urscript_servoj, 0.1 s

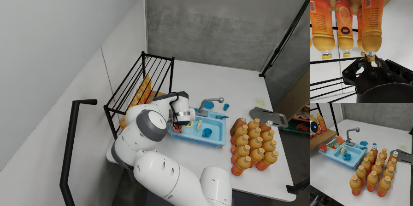R joints 79 57 -66 -134 124 61 -143, 427 368 307, -14 98 -16, -99 -14 1, 32. Camera -149 173 1152, 65 9 -76, 13 -99 0
servoj([1.3835, 0.9903, -1.1553, -2.3310, 2.1597, 1.0617, -2.4943])
rq_move(162)

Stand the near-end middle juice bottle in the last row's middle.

servoj([1.4004, 0.9685, -1.1793, -2.3421, 2.1499, 1.0516, -2.4792])
rq_move(255)
